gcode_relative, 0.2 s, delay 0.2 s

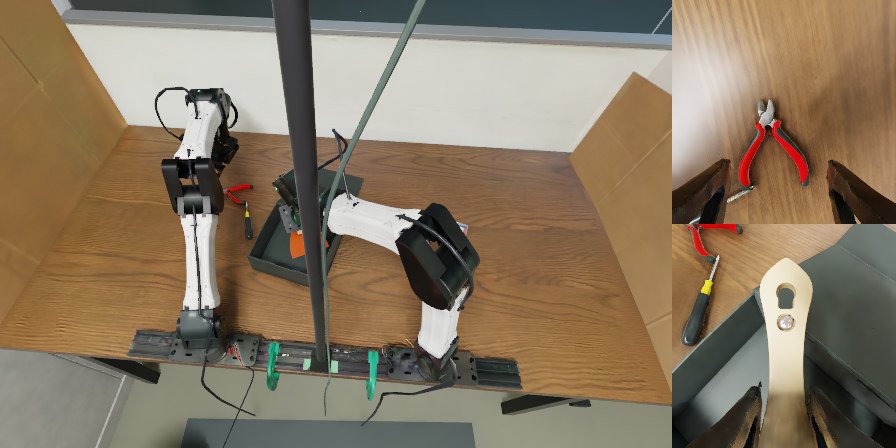R 322 95 137, 54 32 -78, 47 -88 -3, 27. L 497 349 100, 4 19 -98, 97 -24 0, 52. Camera -183 -36 847, 56 3 -83, 8 -100 1

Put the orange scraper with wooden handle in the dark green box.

T1 G91 G1 X0.1 Y-0.6 Z-0.8 A0.2 B0.2 C-0.1 S0.0
T2 G91 G1 X0.0 Y0.0 Z0.0 A0.0 B0.0 C0.0 S51.8
